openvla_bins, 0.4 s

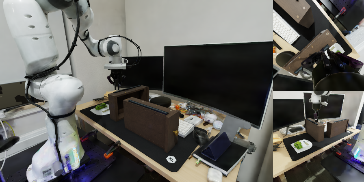R -139 -22 978, -1 96 28, -100 -1 0, 20. Camera 488, -3 -96 -29

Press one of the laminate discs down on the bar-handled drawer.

111 132 117 128 128 128 57
